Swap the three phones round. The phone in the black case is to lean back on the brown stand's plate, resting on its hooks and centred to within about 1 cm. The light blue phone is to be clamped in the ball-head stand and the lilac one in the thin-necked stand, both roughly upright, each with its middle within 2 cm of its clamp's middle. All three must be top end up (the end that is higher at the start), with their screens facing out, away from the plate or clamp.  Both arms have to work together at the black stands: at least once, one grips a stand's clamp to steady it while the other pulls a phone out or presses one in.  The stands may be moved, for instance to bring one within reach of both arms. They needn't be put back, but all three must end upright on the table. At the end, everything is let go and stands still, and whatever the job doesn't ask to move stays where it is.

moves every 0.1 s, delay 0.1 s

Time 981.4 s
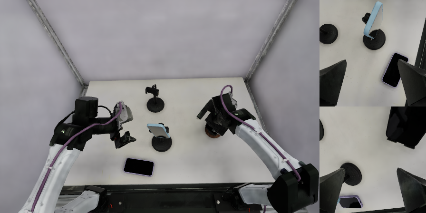C555 R552686354492582556578540452091 L471654329580550534533512406090

R467482506510478525500 L513489507503470484500
R466480506511478525500 L514491509504468484500
R466480506512478525500 L514492512504466483500
R466478505512478525500 L515495513504465483500
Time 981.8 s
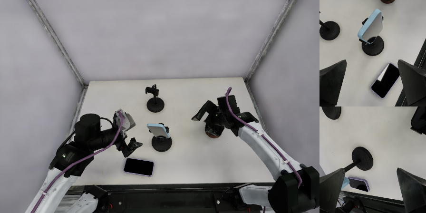C555 R544686352465577553574557464091 L476655324576541551552509415090

R466477505513478525500 L514496514504463482500
R466476505513478525500 L514497514505462481500
R467478505513478525500 L513498514506460480500
R468480504512478525500 L511498513506459479500
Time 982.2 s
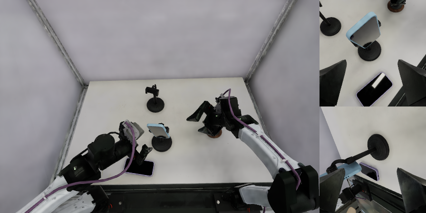C555 R534682350438563547562576480091 L484662320565534569571506430090

R469482504511478526500 L509498513506458478500
R470482503511479526500 L507499512506458477500
R471480502511480526500 L505503511505459478500
R478480503510484521500 L500498510505466480500
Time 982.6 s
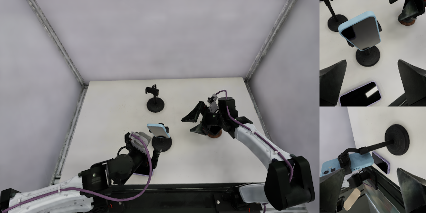C555 R526682349419546536546588490091 L490667319546524586588501453090

R480479502510485520500 L498495515505472481500
R481480501510486518500 L497492519504477482500
R482483500510486517500 L500495519503481484500
R486487500508488514500 L502499515502486488500
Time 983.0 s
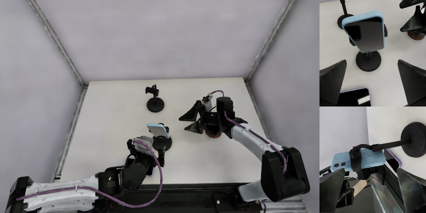C555 R522679350410532529532595497091 L491668321530517594595493470090

R487487499508489512500 L500498511502489490500
R488487498508490512500 L498496508502492492500
R488488498508490512500 L498495506501493493500
R488490497507489512500 L498497506501494495500
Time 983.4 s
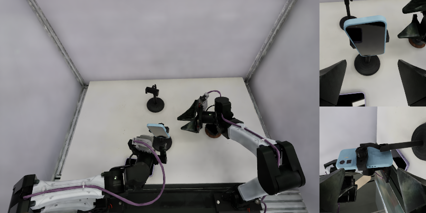C555 R519677349406523524524597500091 L491668323527515595596489475090

R488490498507489511500 L498498505501495496500
R491490498507491509500 L498499505501496496500
R494491498507493507500 L499499505500496497500
R497492498507495505500 L498499505500496497500
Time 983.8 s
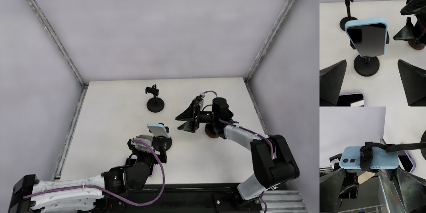C555 R516676349403515518516599502091 L491667323526514596596488476090

R498494499506496503500 L498499505500496497500
R498497499505497502500 L499499505500496497500
R499498499505497502500 L499499504500496497500
R499498499505497502500 L499499504501496497500
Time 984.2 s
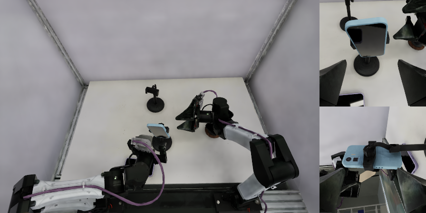C555 R516675349402513517514599504091 L491668323526514596596488476090

R499499499505497502500 L499499504501496498500
R499499499505497501500 L499499505501496498500
R499499499504497501500 L499499505500496498500
R499500500504497501500 L499499504500496498500
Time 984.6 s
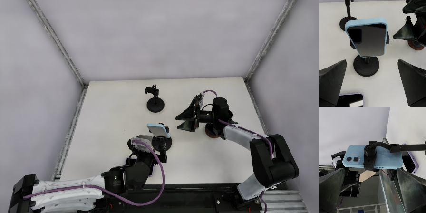C555 R516674349402512517513599504091 L491667323526514596596487476090

R499500500504497501500 L499499504500496498500
R499499500504497501500 L499499504501496498500
R499500500504497501500 L499499504501496498500
R499500500504498501500 L499499505501496498500
R499500500504498501500 L499499504500496498500
R499500500504498501500 L499499504500496498500
R499500500504498501500 L499499504500496498500
R499500500504498501500 L499499504501496498500
R499500500504498501500 L499499504501496498500
R499500500503498501500 L499499504501497498500
R499500499502498500500 L499498504501497498500
L499498504500497498500
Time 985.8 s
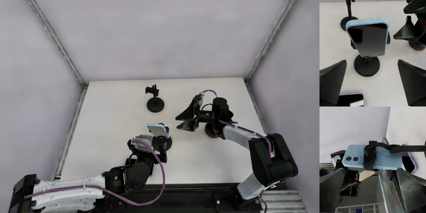C555 R515675349402511516512599506091 L491668323525514596596488477090

L499498504500497497500
L499498504500497498500
L499498503501497498500
L499498503501497498500
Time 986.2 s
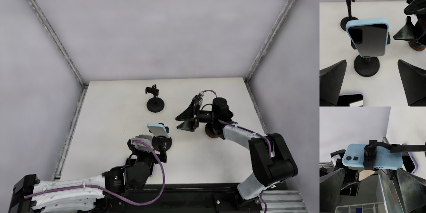C555 R515675349402511516512599507091 L491668323525514596596487477090

L499498503501498498500
L500499503500498498500
L500499503500498498500
R500498501 L500499503500498498500
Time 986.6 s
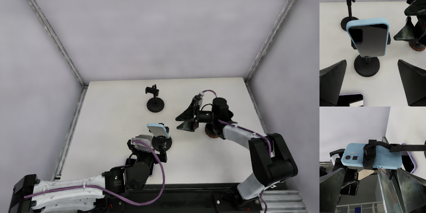C555 R515675348402511515512599507091 L490668323524514596597487477090

R500498502 L500498503
R500497502 L500498503
R500497502 L500498503
R500497502 L500498502
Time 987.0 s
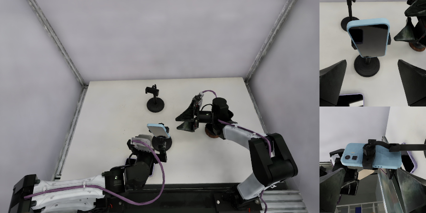C555 R515675348402511515513599507091 L490668324524514596597487478090

R500497502 L500498502
R491497500502499500500 L500499502
R483497498502499498500 L500498502
R475497496502498497500 L500499502
R473497498502499496500 L500498502
R476498501501501496500 L500498502
R480500503501502497500 L500498502
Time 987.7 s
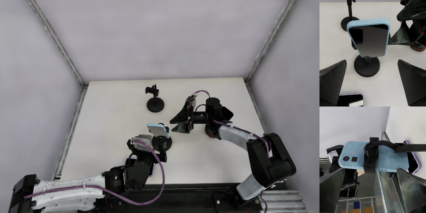C555 R508674344401513509514599509091 L490668324524514596597487478090

R486502505500503497500 L500498502
R489503506500503498500 L500499502
R490502507501504499500 L500499502
R490500507501504499500 L501498502
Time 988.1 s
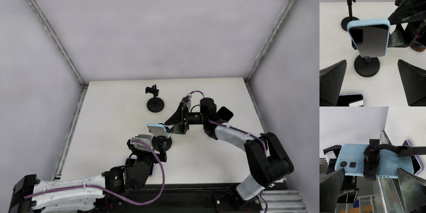C555 R503675343402516508516598509091 L490668324524514596597487478090

R489499506502503500500 L501498501
R490497507502503500500 L501498501
R490497507502503501500 L500497501
R491496507502503501500 L500497501
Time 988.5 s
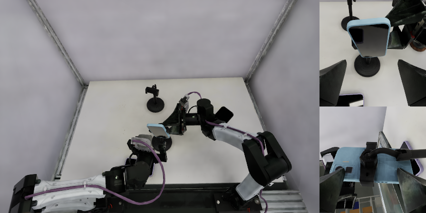C555 R500677343402517509518598508091 L490668324524514596597487478090

R493495506502503501500 L500497501
R495493506502503502500 L500497501
R497492505502502502500 L500497501
R497492505502502502500 L500497501
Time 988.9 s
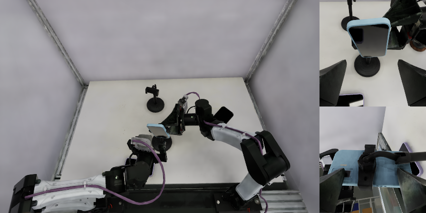C555 R499678343402518510519598508091 L490668324524514596597487478090

R498493505502502502500 L500497501
R498493505502502502500 L501497501
R498493505502502502500 L501497501
R498493505 L501498501
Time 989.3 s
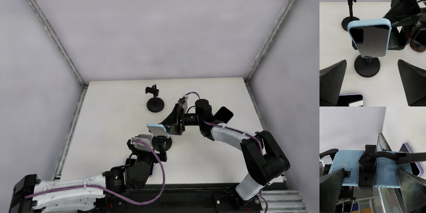C555 R499677343402518510518598509091 L490668324523514596597486479090

R498493505 L501498500
R498494505 L501498500
R499495504 L501498500
R500497503 L501498500
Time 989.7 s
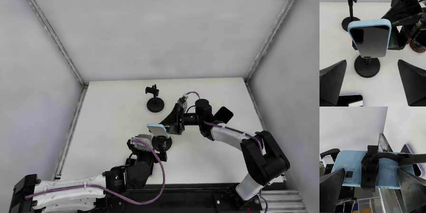C555 R498676344402516510517598509091 L490668324523514596597486479090

R500498503 L501498500
R500499502 L501498500
R500499502 L501498500
R500499502 L501498500
R500499502 L501498500
R500499502
R500499502
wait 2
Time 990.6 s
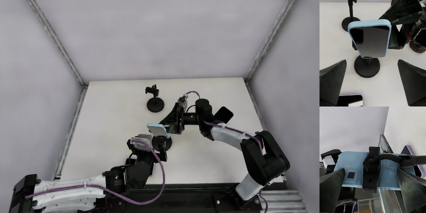C555 R498676344402516511517598510091 L490667324523514596597486479090

hold
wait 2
R500501498 L501500504501499500500
R500501496500502501500 L501499507
R500501496 L502498510501497500500
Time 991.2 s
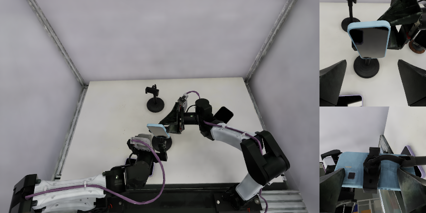C555 R498676344402516511517598510091 L490667325522513597597485480090

R500502496 L502497511
R501504494499501500460 L502497507
R502505494499500500460 L501498504
R502506493498500499469
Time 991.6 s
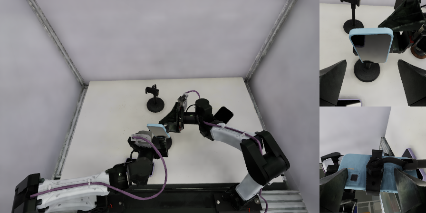C555 R498674345402514513515598511066 L490667328519513597597484483090

R503506493
R503507493
R503507493
R503507493
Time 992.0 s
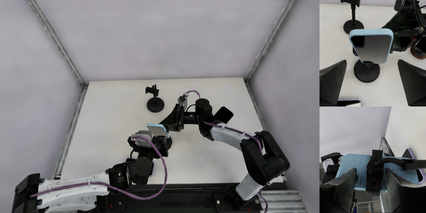C555 R498674345402514513515598511049 L491667328519512597597484483090

R503507493
R498507494
R494506495
R493503497
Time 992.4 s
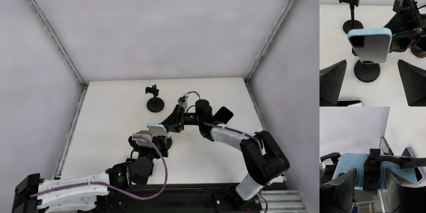C555 R497676344402515513516598510049 L491667328520513597597486482090

R495502498
R498502500
R499502500500500500460
R499502500500500500460
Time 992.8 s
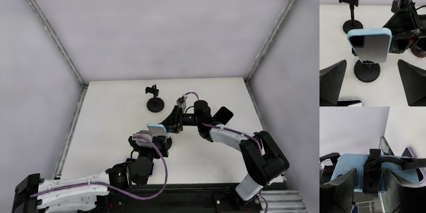C555 R496676344402515513516598510044 L491667328520513597597486481090

R499502500500500500461
R499499500501499501470
R499499500501499501470
R499499500501499501470
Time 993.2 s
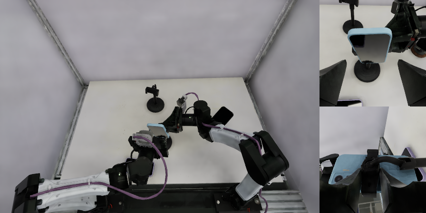C555 R496677344402516513517598509031 L491667328520513597597486481090

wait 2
R499502500
R499505500
R500507501
R500510501
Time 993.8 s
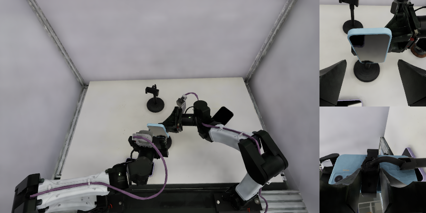C555 R496677344402515513516598509031 L491667328520513597597486481090

R501513500
R501513500
R502513500
R502513499
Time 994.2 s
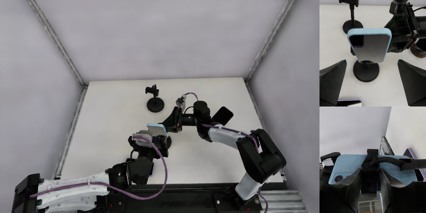C555 R496677344402513512514599510031 L491666328520513597597486481090

R502513499
R502513499
R502513499
R502513500
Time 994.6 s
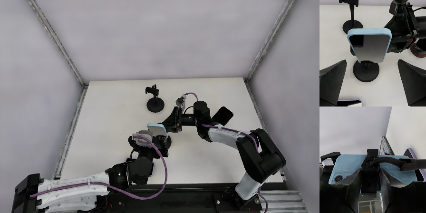C555 R496677344401512512514599510031 L491666328520513597597486481090

R502512499
R502512500499501497490
R502512499499501497490
R502512500498501497490 L499497506501499500500
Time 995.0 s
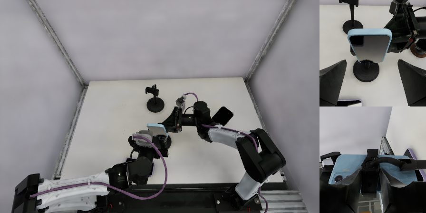C555 R496677344401512512513599511031 L491666328520513597597486481090

R502512500498501497490 L499494512501498500500
R502512500498501497490 L500494517
R502512500498501497490 L504495517
R502512500498501497490 L509498516
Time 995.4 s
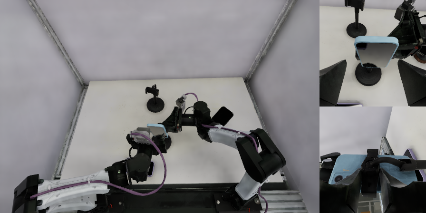C555 R496677344401512512513599511031 L489665331516511598598484486090

R502512500498501497490 L511501515501503502500
R502512500498501497490 L512501514501504502500
R502512500498501497490 L511501512501504502500
R502512499498500497490 L510499511501504501500
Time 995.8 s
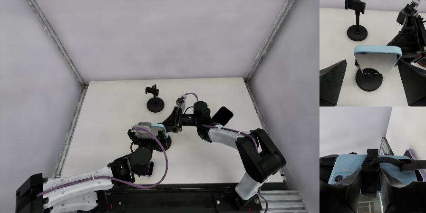C555 R496677344401512513513598511031 L489666336516511598598485486090

R501512498498500497490 L509501510
R501512497498499497490 L509504509
R500512495497499497490 L509507507
R500512494497498497490 L508508505
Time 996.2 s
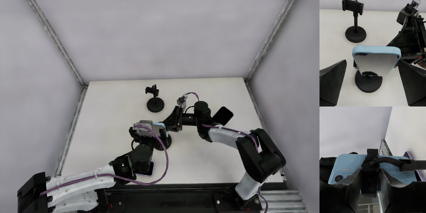C555 R496677346402512515513598512031 L490667339516511598598485485090

R500512494497498497490 L507506502
R500512494497498497490 L505506501
R500512494497498497490 L504506500499502502500
R500512494497498497490 L504508499499502503500
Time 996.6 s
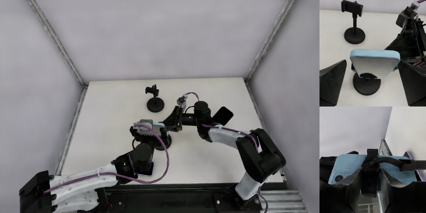C555 R496677346402512515513598512031 L491666340516510598597483485090

R500512494497498497490 L504508499499502503500
R500512494497498497490 L504508499499502503500
R500512494497498497490 L504508499499502503500
R500512494497498497490 L504508499499502503500
R500512494497498497490 L504508499499502503500
R500512494497498497490 L504507499499502503500
R500512494497498497490 L503505499499502502500
R500512494497498497490 L501503499
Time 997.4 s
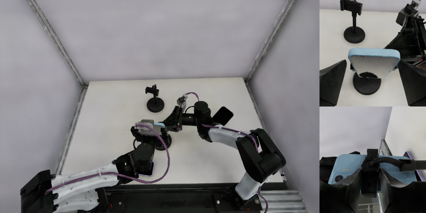C555 R496677346402512515513598512031 L492667340517511598598484485090

R500512494497498497490 L501502499
R500512494497498497490 L500502499
R500512494497498497490 L500502499
R500512494497498497490 L500502499
R500512494497498497490 L500502499
R500512494497498497490 L500502499
R500512494497498497490 L500502499
R500512494497498497490 L500502499
R500512494497498497490 L500502499
R500512494497498497490 L499502499
R500512494497498497490 L499502499
R500512494497498497490 L499502499
R500512494497498497490
R500512494497498497490 L500502499500500501460
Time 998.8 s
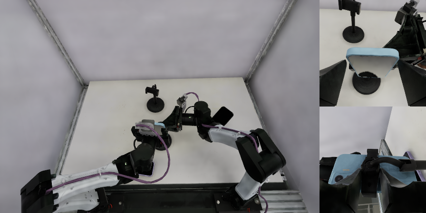C555 R496677346402512515513598512031 L492668340518511598597485484090

R500512494497498497490 L500501499500500501460
R500512494497498497490 L500501500500500501460
R500512494497498497490 L499501500500500501460
R500512494497498497490 L499501500500500501460
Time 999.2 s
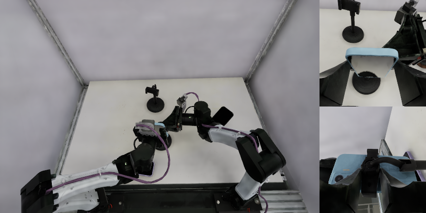C555 R496677346402512515513598512031 L492668340518511598597485483076

R500512494497498497490 L499501500500500501460
R500512494497498497490 L499491502502500499490
R500512494497498497490 L499481503504501497490
R500512494497498497490 L499469503506500493490
R500512494497498497490 L498458503508500490490
R500512494497498497490 L494434501509499487490
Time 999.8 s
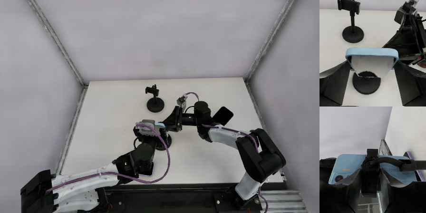C555 R496677346402512515513598512031 L493668340519511598597485483076

R500512494497498497490 L489411500509498485490
R500512495496498497490 L490412500509498484490
R501512496496499497490 L491416501510497481490
R502513497496500496490 L491422503512495478490
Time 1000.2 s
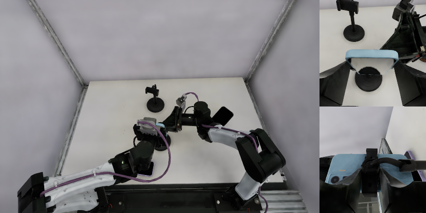C555 R495676344401511513512598514030 L492665338522516596597491479076

R502513498495500496490 L491424505513494477490
R502513498495500496490 L492427505513494477490
R502513498495500496490 L492427505513494477490
R502513499495500496490 L492427505513494477490
